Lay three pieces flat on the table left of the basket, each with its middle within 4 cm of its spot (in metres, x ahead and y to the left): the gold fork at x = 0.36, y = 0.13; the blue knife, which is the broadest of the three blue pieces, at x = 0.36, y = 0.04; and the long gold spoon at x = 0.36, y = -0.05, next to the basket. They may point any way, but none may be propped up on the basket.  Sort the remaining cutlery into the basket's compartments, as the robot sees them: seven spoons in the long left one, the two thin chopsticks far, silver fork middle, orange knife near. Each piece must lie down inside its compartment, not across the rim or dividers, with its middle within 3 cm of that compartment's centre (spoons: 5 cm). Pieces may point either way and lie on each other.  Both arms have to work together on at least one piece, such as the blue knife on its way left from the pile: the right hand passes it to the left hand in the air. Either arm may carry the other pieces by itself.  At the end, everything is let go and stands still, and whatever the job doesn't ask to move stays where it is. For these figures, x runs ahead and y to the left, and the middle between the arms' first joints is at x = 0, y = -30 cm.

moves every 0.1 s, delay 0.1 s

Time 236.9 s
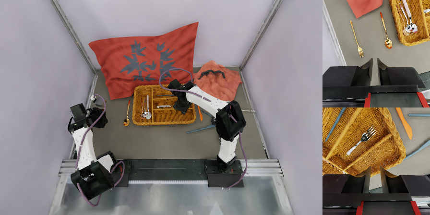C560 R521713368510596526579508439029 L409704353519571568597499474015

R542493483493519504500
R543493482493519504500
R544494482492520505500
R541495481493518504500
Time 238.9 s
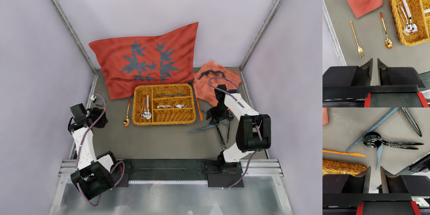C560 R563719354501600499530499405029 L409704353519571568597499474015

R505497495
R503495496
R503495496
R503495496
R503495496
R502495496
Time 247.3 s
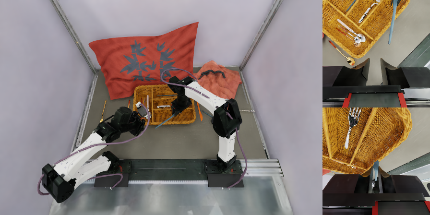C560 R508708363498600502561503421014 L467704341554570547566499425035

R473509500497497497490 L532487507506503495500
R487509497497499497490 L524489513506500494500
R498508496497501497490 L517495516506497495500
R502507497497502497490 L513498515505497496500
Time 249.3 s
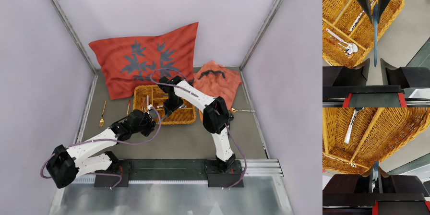C560 R501710363500600499564499423014 L477711345558566548564500423035

hold
hold
hold
hold
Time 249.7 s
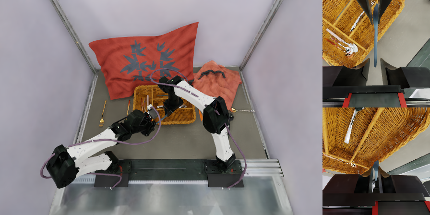C560 R501710363500600499564499423014 L477711345558565549564500424035

L500500500500500501464
L500500500500500501464
L500500500500500500478
L499500500500500500493
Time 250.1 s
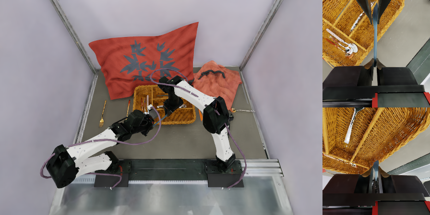C560 R501710363500600499563499423014 L477711345558565549564500424007

L499500500500500500493
L499500500500500500493
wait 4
R501500500500500500515
R501500500500500500515
R501500500500500500513
hold
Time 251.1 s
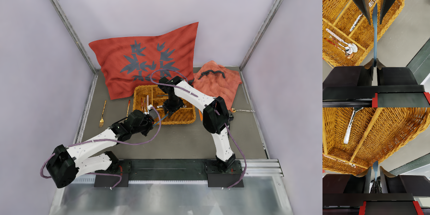C560 R501711362500600498564498423027 L477711345558565549564500424007

R499498501
R499498501
R499498501
R506484504501501500500 L490500492
R512471507502501499500 L480500485
R514466508 L478500482
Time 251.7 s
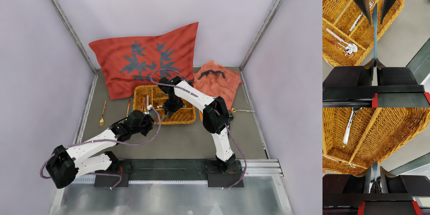C560 R502710362501600498564497423028 L476711344558565549564500424007

R525472510504504498500 L472501487499497502493
R540485510504507496500 L468505493497494503493
R548492509504509495500 L465509496496493505493
R553494509505509493500 L460510503496488505493
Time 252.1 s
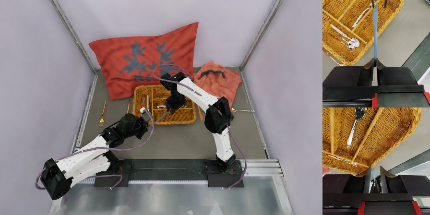C560 R509705364504600499560497420028 L468709341558562553568499427008

R551495510507509493500 L459508509496486505493
R549497512508509494500 L459509512495485505493
R535497511507506496500 L471508507496491504493
R535497514508507496500 L474506507496492503493
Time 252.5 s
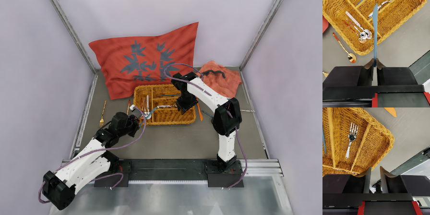C560 R525705364512599500552494415028 L454710346544565562581501442007

R537497516508507496500 L474504508496492502493
R545500514508508495500 L467503512496489501493
R536497513507506496500 L476501509497492501493
R537496513507506495500 L478499509498493501493
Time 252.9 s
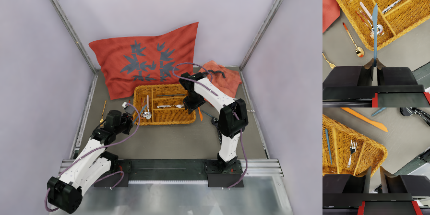C560 R534706366516599502546495411028 L445711349535567566588501453007

R537497514507506495500 L478497511498493500493
R546500513507508493500 L469497516498489500493
R538499512506507495500 L477496514498491500493
R538498512507506494500 L479492515500493500493
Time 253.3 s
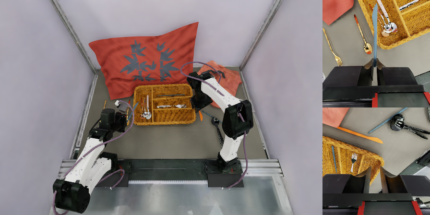C560 R544707368522598504539495408028 L435713351525570567594500465007

R539498512507506494500 L478488519501492500493
R546500512507507493500 L469487523501488500493
R539498512506506494500 L477486521502492500493
R539497513506506493500 L478486522503492500493
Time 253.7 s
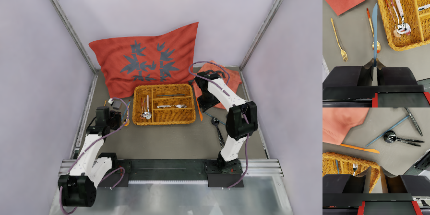C560 R558708370528596504530495405028 L425714355513573567598500480007

R539498513506506493500 L476488523503491500493
R547499513506508492500 L469486527504488500493
R540499510506507493500 L475485525505491500493
R541498510506506492500 L480493523505493500493
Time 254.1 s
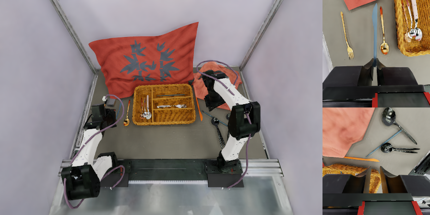C560 R568710372534594503523495403028 L417715358505575566600500492007

R541497511506506492500 L482500521505494500493
R548498513506507491500 L478507522504492501493
R541497511505506492500 L483506518503493500493
R541499510504506491500 L491518513503496500493
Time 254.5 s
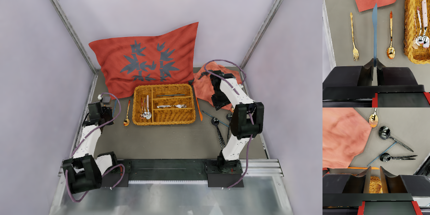C560 R579710374539592503516496401028 L412717362500574567600500499007

R541500510504506491500 L496529508503498500493
R549502511503508490500 L497541506
R542503509503507492500 L497529507
R543506510502507491500 L496517512505499500493
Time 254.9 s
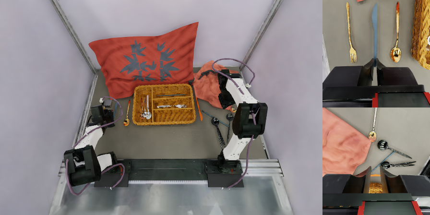C560 R588710375544590503510498401028 L412728361501576565600500499007

R543508512501506491500 L496507515507499501493
R540509511501505491500 L496507513506499500493
R546511511501507491500 L498507508504499500493
R544510513502507490500 L498503507503499500493
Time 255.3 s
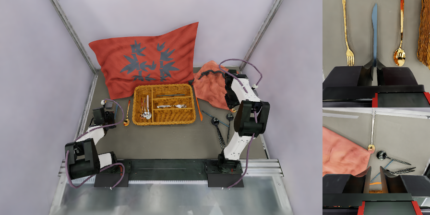C560 R598712376549587499503497400028 L411733362500575567600501500007

R541510513502506491500 L498500506503499500493
R538511513501506491500 L499501505
R534508513502505492500 L499502503
R530505513503504492500 L500503502
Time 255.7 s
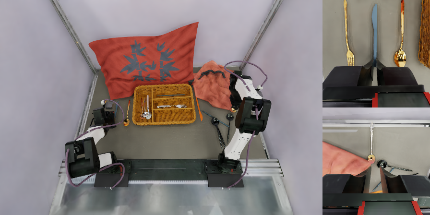C560 R607716376554584495497496400028 L411733364499573568600501500007

R527503514504503493500 L500502502
R525501513504503493500 L500502502
R523502512503503494500 L500502502
R522502511502503494500 L500502502
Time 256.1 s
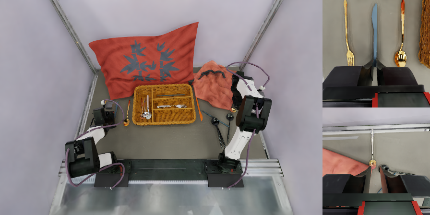C560 R612718378556583494494496400028 L411733364499573569600501500007

R521502511502503495500 L500502502
R521501511502503495500
R520499511503502495500
R518498510503502495500 L500500501501500499514
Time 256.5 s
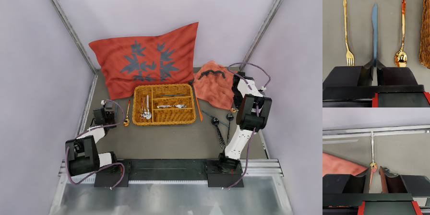C560 R615720378557582492493496400028 L411734364499573568600501500007

R515497509503501495500 L500500500500500499511
R513497508502501496500 L500500500500500499510
R512498508502501496500
R512498508502501496500
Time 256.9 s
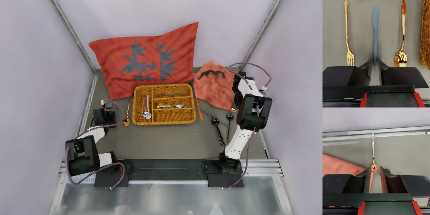C560 R616720379558581493492497400028 L410733364499572569600501501018

R511498507502501496500
R508498505502501497500
R504498503
R501499502
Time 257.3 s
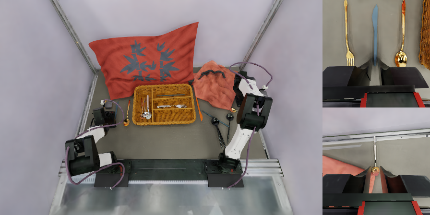C560 R618719380560579493491498400028 L410733364499572569600500501018

hold
hold
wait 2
R502512499499499501500 L500485499
R504523499500497501500 L500470499
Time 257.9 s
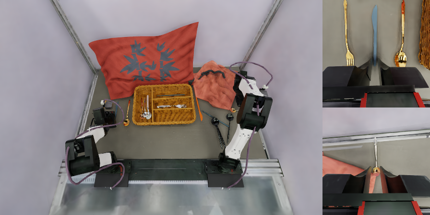C560 R619719381561579494491499400028 L411734364500573568600500501018

R505526498499497501500 L500466501
R502529495498497501500 L499455504
R500527496 L500456499500501501500
R498521497 L501470495
